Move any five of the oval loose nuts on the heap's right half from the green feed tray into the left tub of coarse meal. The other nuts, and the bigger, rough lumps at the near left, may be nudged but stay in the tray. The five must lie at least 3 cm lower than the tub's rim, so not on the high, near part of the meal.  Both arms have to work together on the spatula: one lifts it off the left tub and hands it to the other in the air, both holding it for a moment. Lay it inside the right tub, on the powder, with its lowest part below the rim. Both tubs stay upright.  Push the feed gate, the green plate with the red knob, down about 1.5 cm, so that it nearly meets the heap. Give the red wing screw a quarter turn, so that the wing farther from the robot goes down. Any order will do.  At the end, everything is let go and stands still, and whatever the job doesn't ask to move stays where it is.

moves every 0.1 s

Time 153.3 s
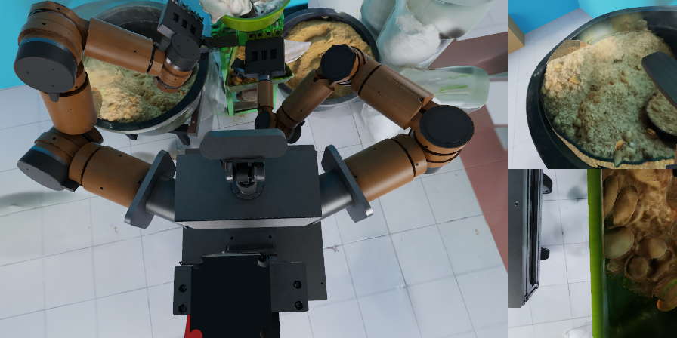C575 R499744415495599516442510419010e557685373 L433731422453588492459487590025e394634359

hold
R500501500
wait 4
R500499500
hold
R500498500501499501500
R500496500501498502500
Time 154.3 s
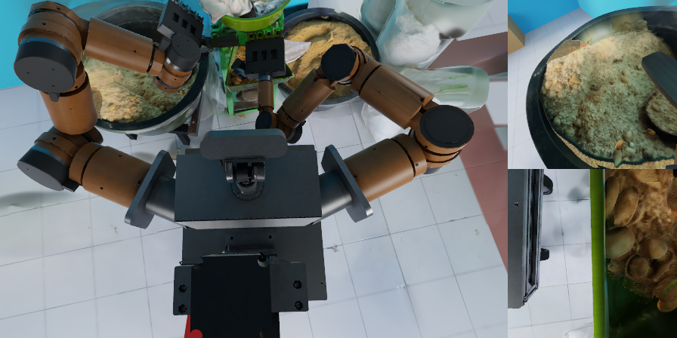C575 R499744415493598516443509419011e558684374 L433731422453588492459487590025e394634359

R500495500501497503500
R500493500501496504500
R500496500501497502500
hold
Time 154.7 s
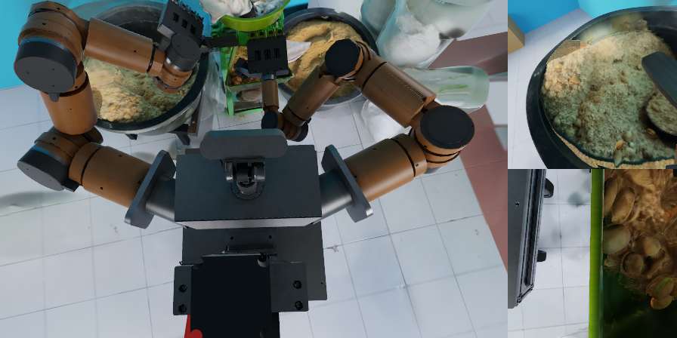C575 R498742415489598517446508416010e560683375 L433731422453588492459487590025e394634359

hold
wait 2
R500499500499502499509
R500499499498503498509
R499500498499503498511
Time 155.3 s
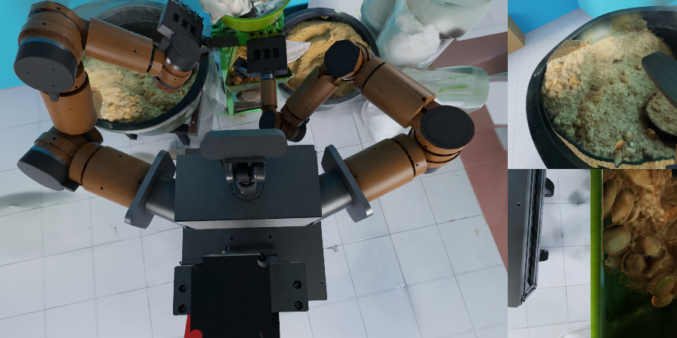C575 R499742415491598516444509418023e559683375 L433731422453588492459487590025e394634359

R500501499499503498509
R500502499498502498500
R500502500
R500502500
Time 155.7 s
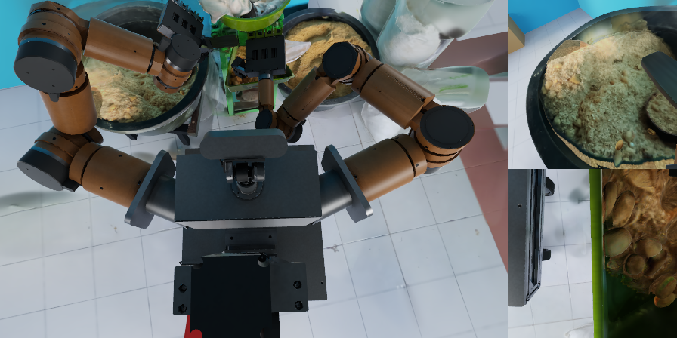C575 R499742414493599515442509419028e558683373 L433731422453588492459487590025e394634359

hold
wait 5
R501501500
R501503501
R501502501
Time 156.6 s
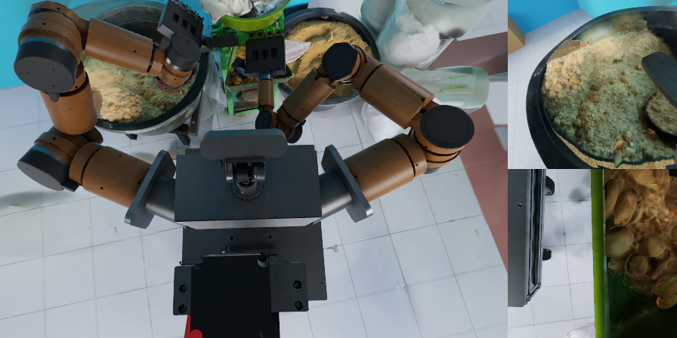C575 R499743414494599515442508419028e558683374 L433731422453588492459487590025e394634359

R501501501501499500500
R501500502
R502500502500499501500
R502500502
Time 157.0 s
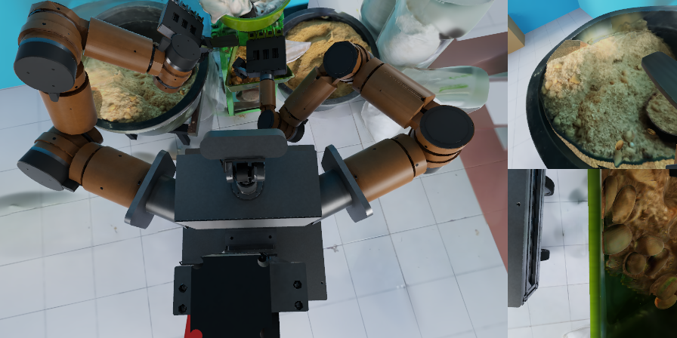C575 R499743415492599515443508418028e559683375 L433731422453588492459487590025e394634359

R503500502501499501500
R503500502
R502500502
R501500502
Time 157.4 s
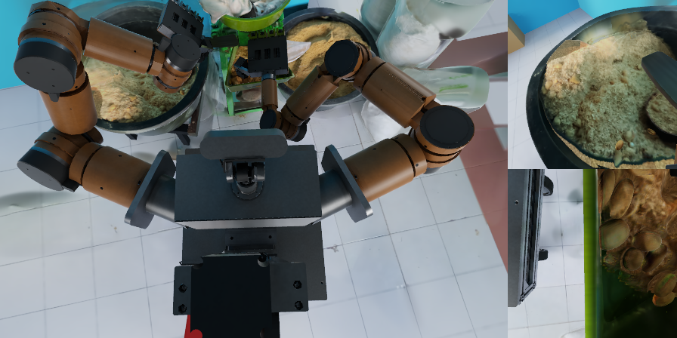C575 R500743416491598516444508418028e560683376 L433731422453588492459487590025e394634359

R502500502500499500500
R502500502500499501500
R502501502501499501500
R502501502
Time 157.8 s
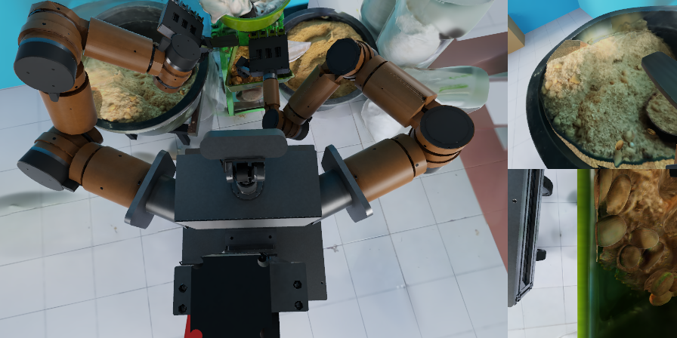C575 R500743416489598517445508417028e561683377 L433731422453588492459487590025e394634359

R503501502500499500500
R502501502
R502501502500499501500
R502501501
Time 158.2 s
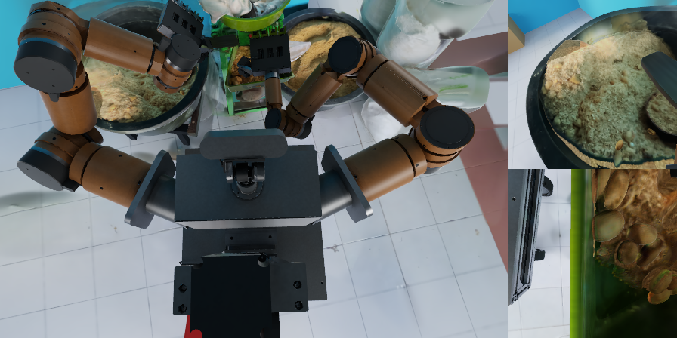C575 R500743417488598516447507416028e562683378 L433731422453588492459487590025e394634359

R502500501
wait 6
R500500500
hold
R500499500
hold
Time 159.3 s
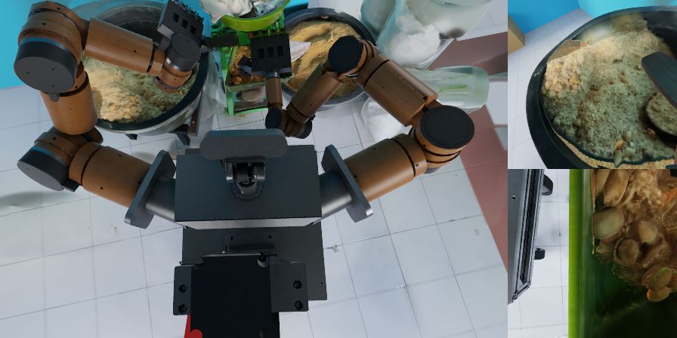C575 R501743417488598516447508416028e563683378 L433731422453588492459487590025e394634359

hold
hold
hold
hold
R500501499499499503500
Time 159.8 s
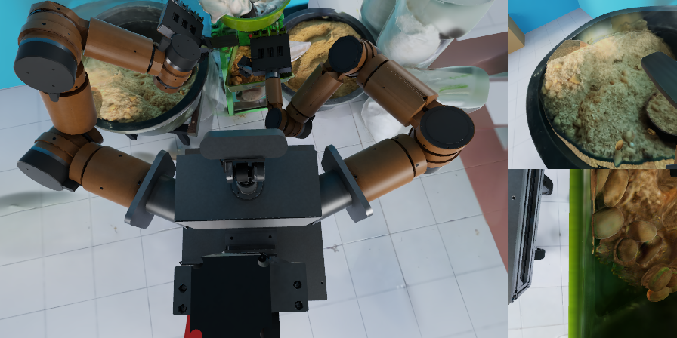C575 R501743417487598516447507416028e563683378 L433731422453588492459487590025e394634359

R500502499497497506500
R501503501496497505500
R501503501496497505500
R500502500496498504500
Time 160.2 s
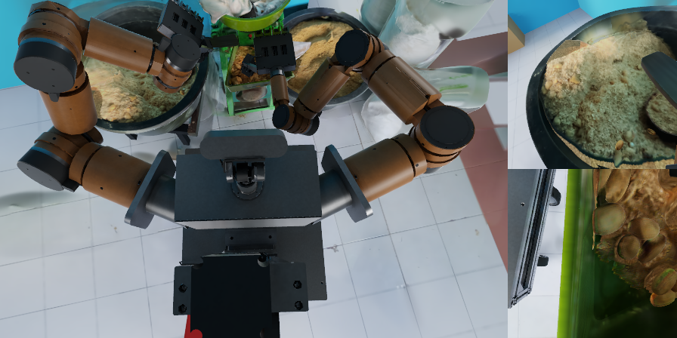C575 R501744417479597510450498413028e567682382 L433731422453588492459487590025e394634359

R500502500496498503500
R500501500497498502494
R500501500498499501494
hold
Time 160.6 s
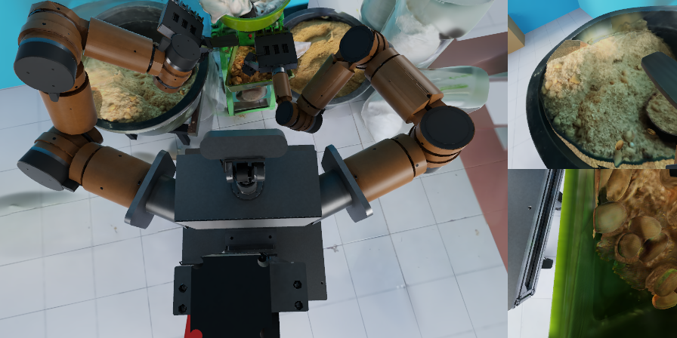C575 R500745417476597505453493412021e570681384 L433731422453588492459487590025e394634359

hold
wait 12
R500500500500500500494
R500501500500500500494
hold
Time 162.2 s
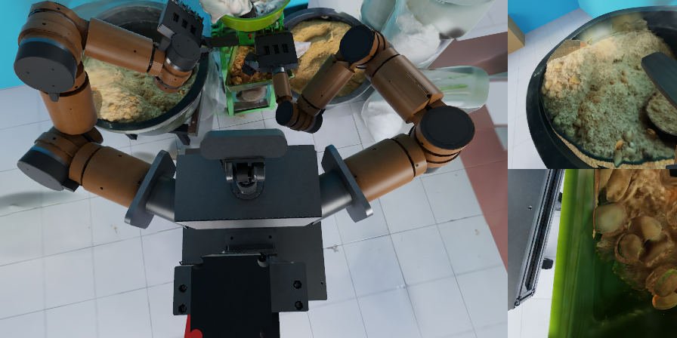C575 R500745417476597505453492412015e570681384 L433731422453588492459487590025e394634359

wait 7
R499500499
R499499499
R500498498501500501500
R499497498502500501500
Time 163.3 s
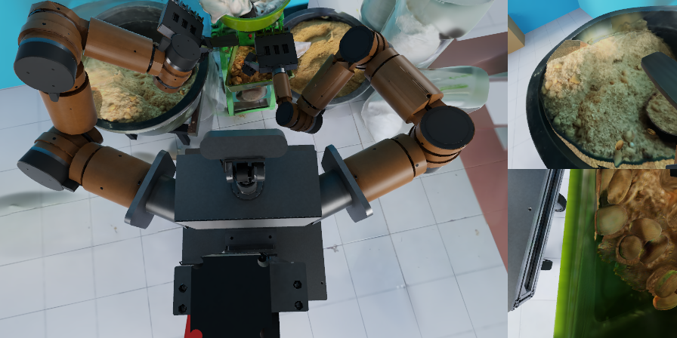C575 R500744416475597506453493412016e570681384 L433731422453588492459487590025e394634359

R499496497503500500500
R499495496503500500500
R498495496503499499500
R497494495504499499500
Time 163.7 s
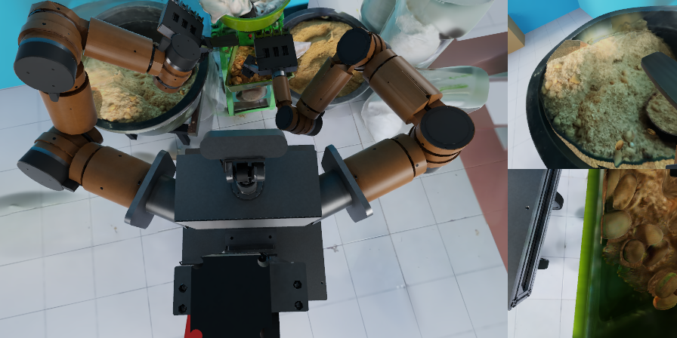C575 R500742414475596510453497412016e568681383 L433731422453588492459487590024e394634359

R498497497
hold
hold
hold
R499495499502496500500
